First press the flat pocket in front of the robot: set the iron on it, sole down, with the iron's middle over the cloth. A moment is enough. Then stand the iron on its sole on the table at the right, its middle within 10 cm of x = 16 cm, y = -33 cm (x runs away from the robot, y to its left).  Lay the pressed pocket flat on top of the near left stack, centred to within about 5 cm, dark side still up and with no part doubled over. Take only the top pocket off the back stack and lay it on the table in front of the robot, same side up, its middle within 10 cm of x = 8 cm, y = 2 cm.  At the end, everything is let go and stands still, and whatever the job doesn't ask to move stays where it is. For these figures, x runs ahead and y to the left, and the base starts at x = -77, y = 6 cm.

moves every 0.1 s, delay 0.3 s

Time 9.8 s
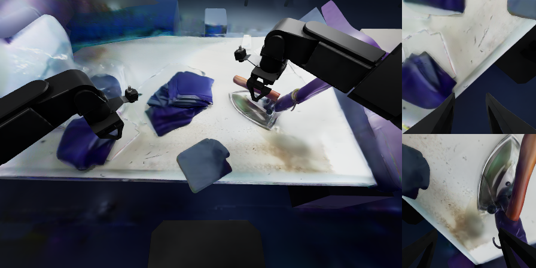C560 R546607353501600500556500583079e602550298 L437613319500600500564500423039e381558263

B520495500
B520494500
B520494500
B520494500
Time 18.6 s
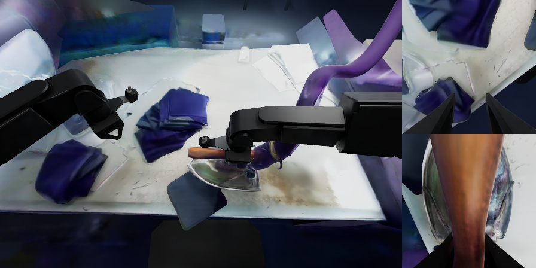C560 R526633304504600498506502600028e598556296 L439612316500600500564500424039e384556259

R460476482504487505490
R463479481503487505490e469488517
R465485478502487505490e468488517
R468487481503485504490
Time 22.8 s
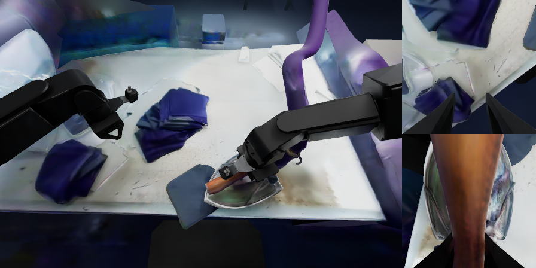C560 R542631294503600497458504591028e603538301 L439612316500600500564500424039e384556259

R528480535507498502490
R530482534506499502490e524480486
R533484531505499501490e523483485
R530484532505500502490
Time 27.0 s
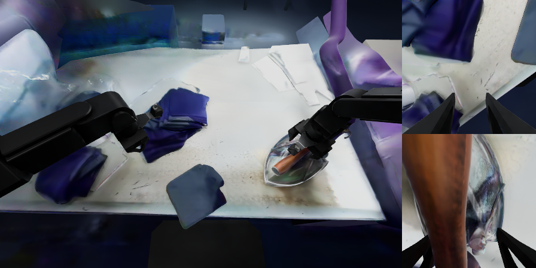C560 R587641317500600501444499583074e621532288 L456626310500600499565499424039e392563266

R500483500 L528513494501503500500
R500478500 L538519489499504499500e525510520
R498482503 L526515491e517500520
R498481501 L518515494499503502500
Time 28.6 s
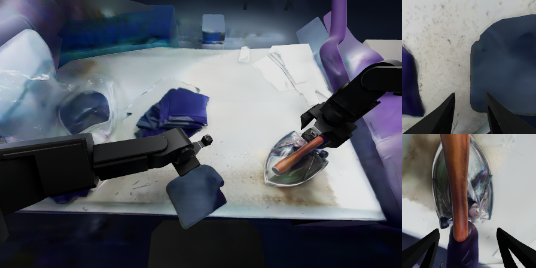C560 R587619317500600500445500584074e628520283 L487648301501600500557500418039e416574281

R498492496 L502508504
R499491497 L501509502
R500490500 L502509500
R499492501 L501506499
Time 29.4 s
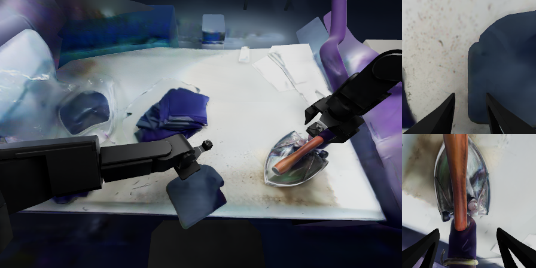C560 R587614318500600501445499584074e629518281 L488653301500600500557500418039e418574282

R499497499 L501499505
L501500503
hold
hold
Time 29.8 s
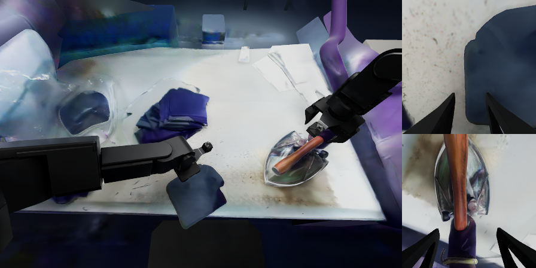C560 R587614318500600501445499583074e629518281 L488654300500600499556499417039e418574283

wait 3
L501502500
L500505500
L500507500
L499509498
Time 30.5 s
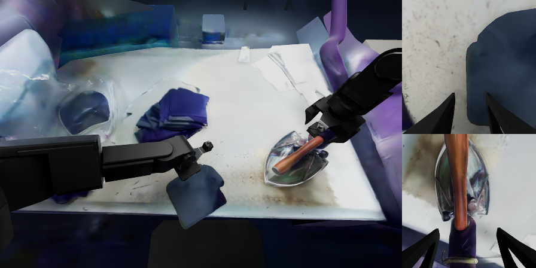C560 R587613317500600501445499583074e629517281 L488654301500600500556500417039e419574283

L499510497
L499510495
L499510495
L499511495
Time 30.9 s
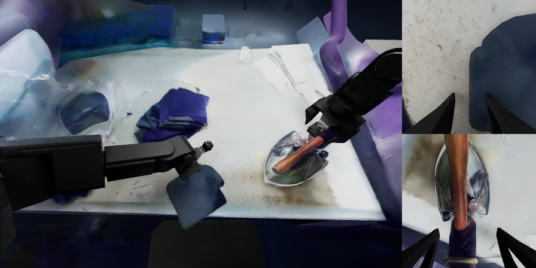C560 R587613317500600501445499583074e629517281 L488656302500600501556501417039e420574283

L500511495
L500500500500500500500
hold
hold
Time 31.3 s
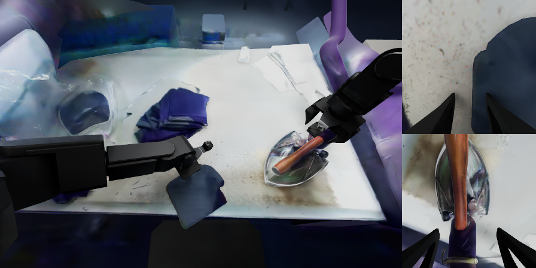C560 R587613318500600501445499583074e629517281 L488657303500600501556501417039e420575284

L500503496
L500502496
L500501496
L500501496499500500460
L500502495499500500460
L498502496499500500475
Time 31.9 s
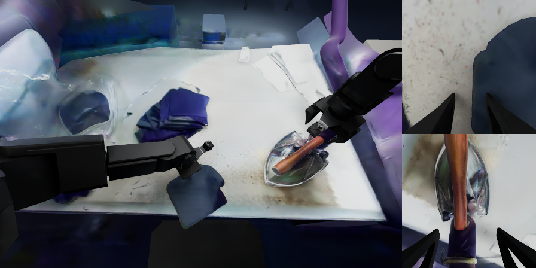C560 R587613317500600501445499583074e629517281 L488657303500600501556501417039e421575284

L498502496499500500492
L498502496499500500492
L498501497500500500492
L498495499
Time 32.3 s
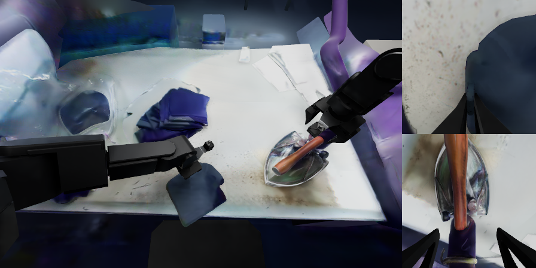C560 R587613317500600501445499583074e629517281 L489657303500600501556501417008e421575284

L499488499
L502480499
L501475498
L500481503
L501487507
L500493505
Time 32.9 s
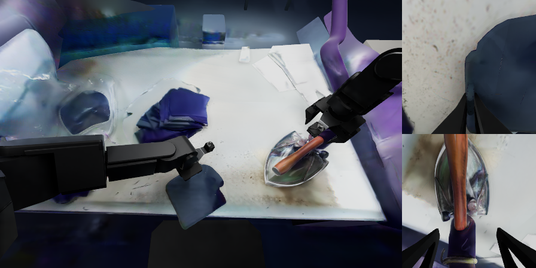C560 R587613317500600501445499583074e629517281 L489654300499600499555500417008e420574284

L500494504
L499494504
L499495504
L499497503
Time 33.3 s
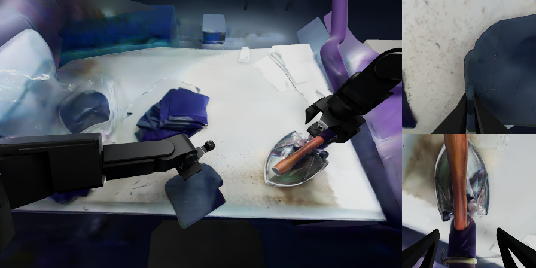C560 R587613317500600501445499583074e629517281 L489652301499600500555500416008e419573284

hold
hold
hold
hold
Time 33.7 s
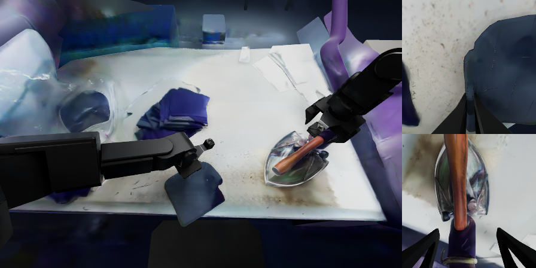C560 R587613317500600501445499583074e629517281 L489650302500600501555500417008e418573284

hold
L490490504499496500492
L481481509499493500492
L466471515501489500492
L459467515500487500492
L460474509500487500492
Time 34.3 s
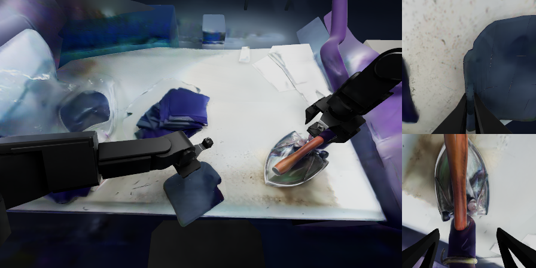C560 R587613317500600501445499583074e629517281 L486648302500600499558499419008e416571283

L466481506501487500492
L476488500500489500492e481485493
L474492497500488500492e481486491
L468493497500488500492
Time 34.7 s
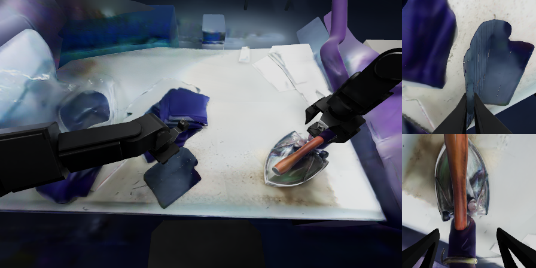C560 R587613317500600501445499583074e629517281 L470637308500600499573500432008e403563280

L471497494499489500492
L470498495500488501492
L471501490499487500492
L470504486498488500492
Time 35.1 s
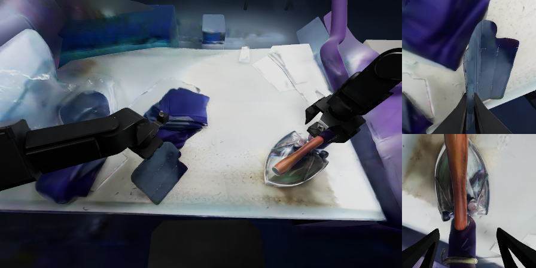C560 R587613317500600501445499583074e629517281 L458633309500600500584500446008e395558275

L468504486498488500492
L469503488498487500492
L470503488498488501492
L469503489499491500492
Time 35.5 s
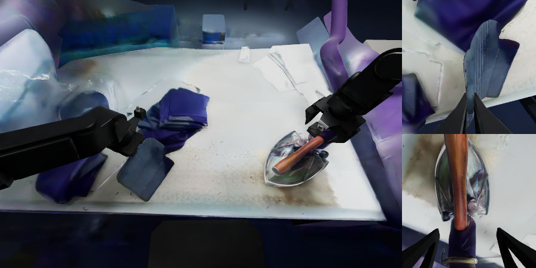C560 R587613317500600501445499583074e629517281 L446631308500600501593500463008e387554268

L468503488498493500492
L461503487498493501492
L462504488498494501492
L459505487498495502492
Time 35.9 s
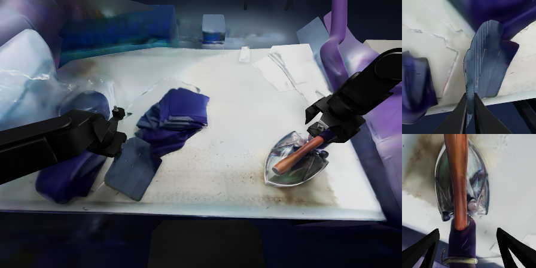C560 R587613317500600501445499583074e629517281 L432629306501600501598500479008e381549260

L457506488498495502492
L467507490498495502492
L467508491498495502492
L466508490497496501492
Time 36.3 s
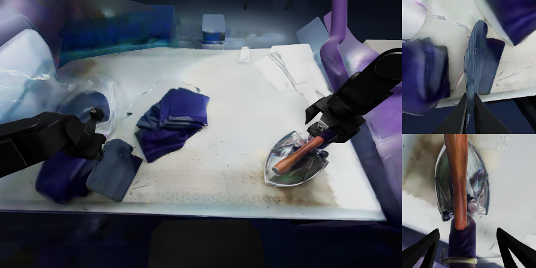C560 R587613317500600501445499583074e629517281 L422628304502600501599498483008e376543253

L452508489497494503492
L463508491498495503492
L465510492498496503492
L465512493498498501492
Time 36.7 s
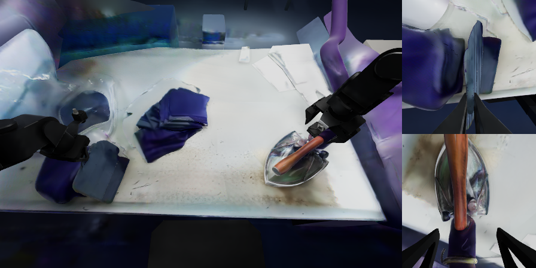C560 R587613317500600501445499583074e629517281 L411628302503600501599498487008e373538248

L457512492497496502492
L453515493497495503492
L456518495498497502492
L460518494497497502492e500507495
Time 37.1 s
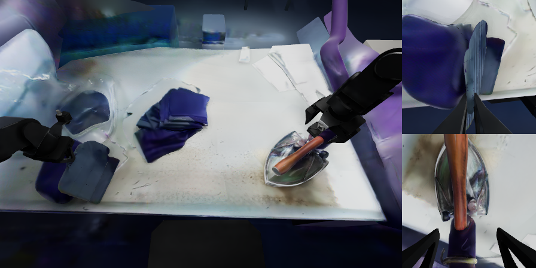C560 R587613317500600501445499583074e630517281 L398629301502600501599498489008e371534245

L459520493497496503492e501510497
L463523495498497502492
L472519494498497502492
L480520495498498502492
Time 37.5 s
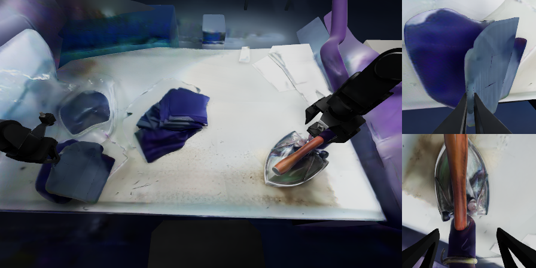C560 R587613317500600501445499583074e630517281 L386632302502600501599498490008e371533244

L485521494
L484522494497499501492
L488517493497499501492
L490516493497499501492
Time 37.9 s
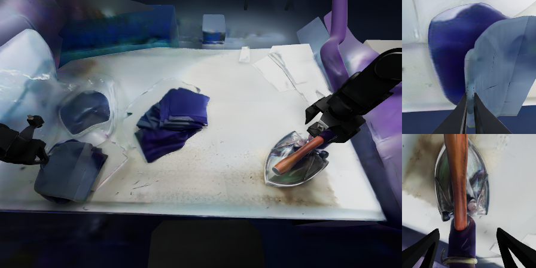C560 R587613317500600501445499583074e630517281 L376635303501600502600499491008e371535244

L492516494
L492516495
L493515495
L493514494
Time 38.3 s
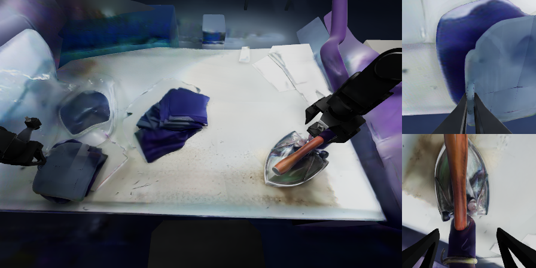C560 R587613317500600501445499583074e630517281 L371638303501600501600499491008e372537245

L494514494
L494515494
L496513494
L499512493
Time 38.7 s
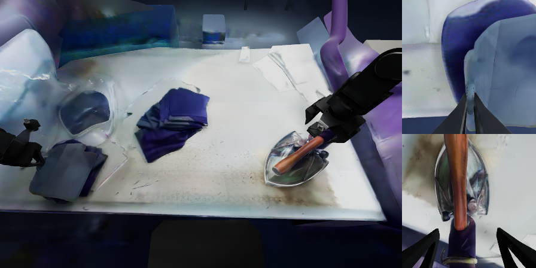C560 R587613317500600501445499583074e630517281 L368640303501600501600499492008e372538246

L501511493
L501511493
L501511493
L501511493
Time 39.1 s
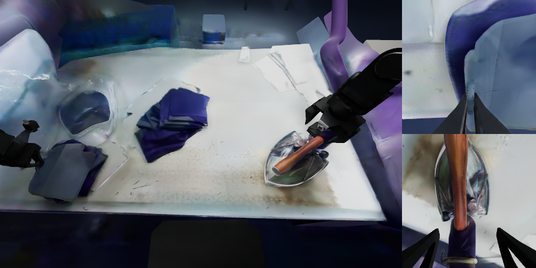C560 R587613317500600501445499583074e630517281 L367641303500600501600500492008e373539246

L501508495
L500504497
L500502498
hold
hold
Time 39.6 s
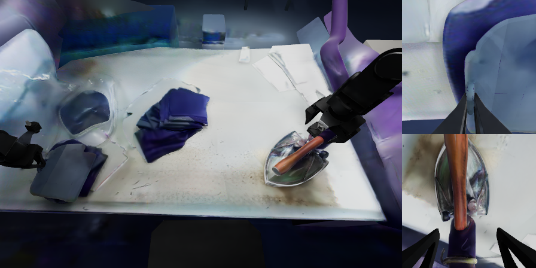C560 R587613317500600501445499583074e630517281 L367643302500600500600500492008e373540247

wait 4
L500500500500500500526
L500500500500500500526
L500500500500500500520
hold
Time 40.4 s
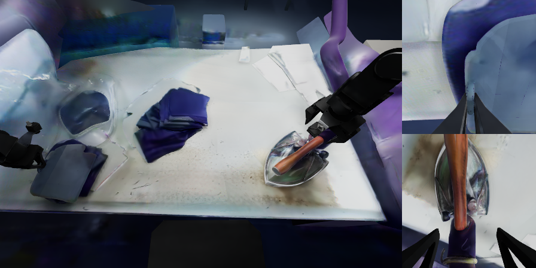C560 R587613317500600501445499583074e630517281 L368643302500600500600500492013e373540247

hold
hold
hold
hold
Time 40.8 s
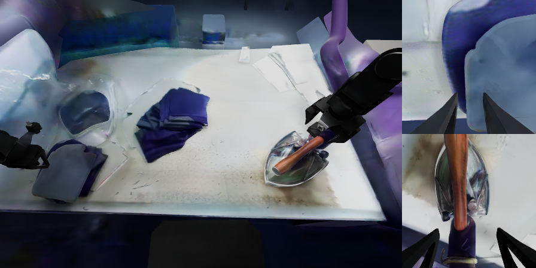C560 R587613317500600501445499583074e630517281 L368643302500600500600500492032e373540247

hold
L500487500500503500500
L500473500500506500500
L510458505501512500500
L516447511502516500500
L530460521504515498500
L538479523504513499500
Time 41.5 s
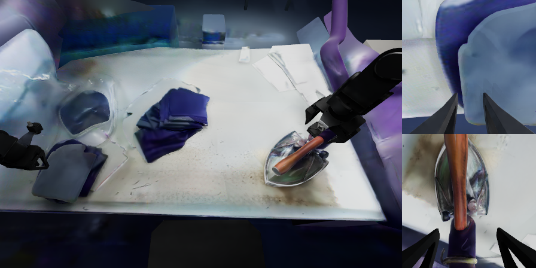C560 R587613317500600501445499583074e630517281 L369640300500600497599499486032e372538246

L539488519502511499500
L545491523502511497500
L546493524503512497500
L544494523503511498500
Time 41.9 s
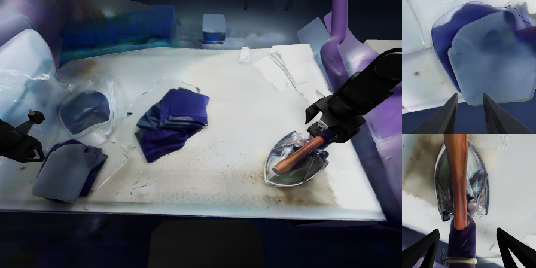C560 R587613317500600501445499583074e630517281 L377629304498600497595501468032e371533245

L529494515502507498500
L530495515502507498500
L531495516501508499500e506513509
L543495520502511497500e509517514
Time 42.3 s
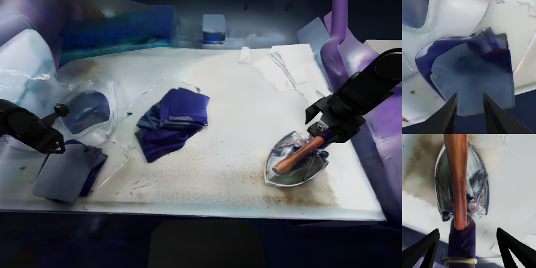C560 R587613317500600501445499583074e630517281 L391629312499600498590500456032e373537250

L534494517503507496500
L528494513502507498500
L530493517502508499500
L542493522502510498500
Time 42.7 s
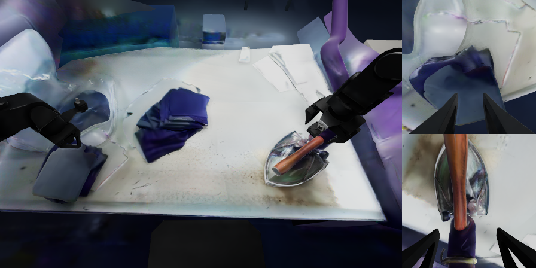C560 R587613317500600501445499583074e630517281 L401629315499600497585499448032e376542254

L531493516503507498500
L528494513502507498500
L530495514501509500500
L540495520502511499500
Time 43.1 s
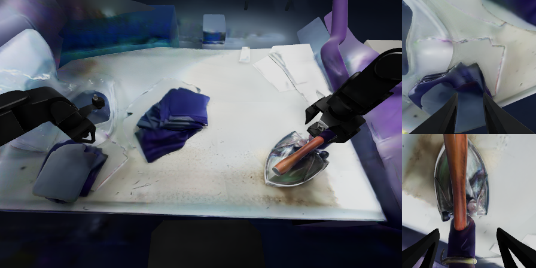C560 R587613317500600501445499583074e630517281 L411629321499600498580499440032e379546259

L528495514502507498500
L521495513501505499500
L525496515500507500500
L534496521501509500500
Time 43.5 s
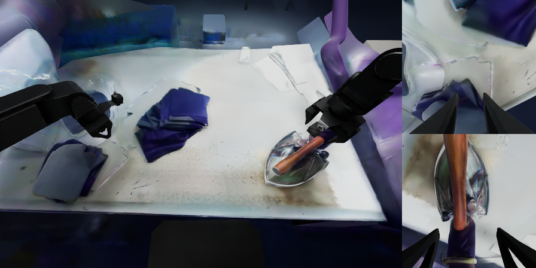C560 R587613317500600501445499583074e630517281 L423629325500600499573499431032e384549266

L525496514502506499500
L520496513501505499500e511495518
L522497515501507501500e515494523
L531495521501508500500
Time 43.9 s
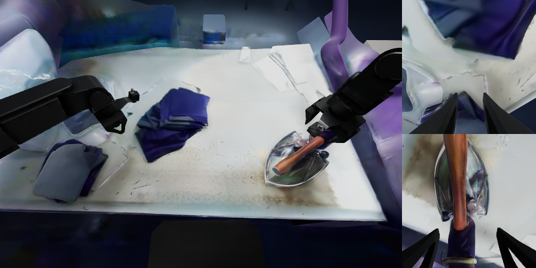C560 R587613317500600501445499583074e630517281 L436629330501600498564498424032e390552273

L525496514501506499500
L520497513501505500500
L522497515501507501500
L532496521501508500500
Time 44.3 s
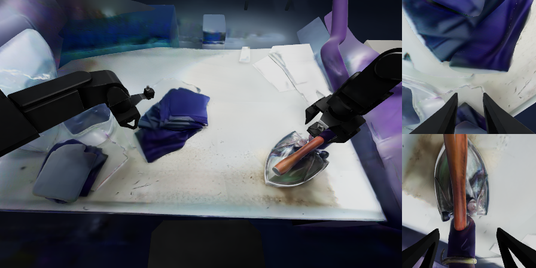C560 R587613317500600501445499583074e629517281 L444629335501600499558498418032e396552280

L524495515501505499500e518493520
L519496514501504500500e517491518
L520496516501507501500
L531497520501508500500
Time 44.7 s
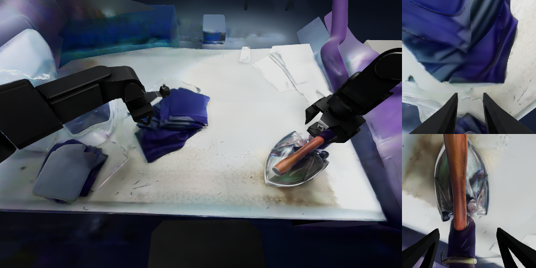C560 R587613317500600501445499583074e630517281 L457630339501600498548498412032e405553288

L524496514501505500500
L519496515501505501500
L522497517501507500500
L531496521501507500500
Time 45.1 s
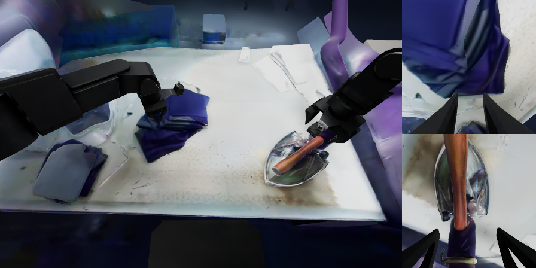C560 R587613317500600501445499583074e629517281 L465630343501600498540498408032e412552294

L522495514501505500500
L518498515501505500500
L521501517501507500500
L527501521501507501500
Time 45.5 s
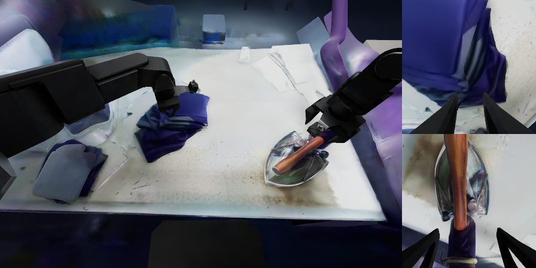C560 R587613317500600501445499583074e629517281 L477630348501600498530498404032e424552301

L526506516501509500500
L512512513501507501500
L500515509500504502500
L498508508
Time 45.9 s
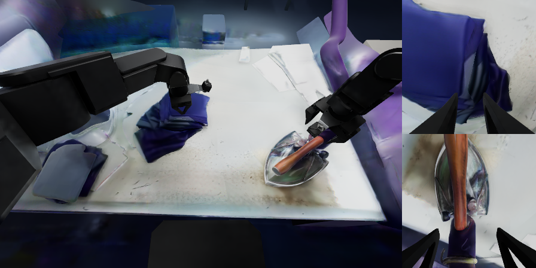C560 R587613317500600501445499583074e630517281 L486632353501600499518498402032e435551305

L499505507501502501500
L499505505501503500500
L499505504500502500500
L498504504501502500500
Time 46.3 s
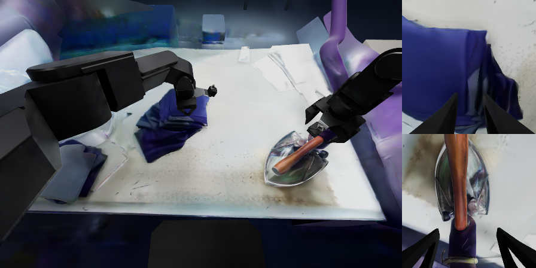C560 R587613317500600501445499583074e629517281 L488638355500600499511499401032e445551307

L498504505
L499504503500502500500
L500505502
L499503503501501501500
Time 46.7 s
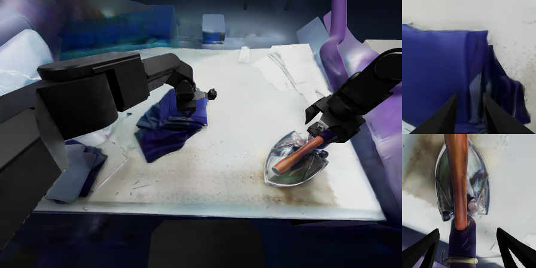C560 R587613317500600501445499583074e629517281 L488641355500600499507499400032e448551308

L498500503
L499499502
L500498502
L500498502
